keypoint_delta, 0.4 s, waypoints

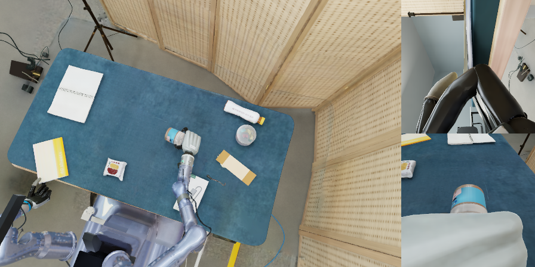R -103 1289 300, -72 60 35, 41 -4 91, 68, tips -16 87 126, -28 140 141, -29 80 83, -46 75 78, -61 73 66. L -802 1377 109, -10 3 99, -4 100 -3, 31, tips 14 93 117, 34 118 142, 31 75 86, 43 76 68, 56 77 54. Camera 1385, 0 97 25, 100 0 0

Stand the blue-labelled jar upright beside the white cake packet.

R455472478546535501492535426t500500500 L498499495499506501500493501t500500499i500500500
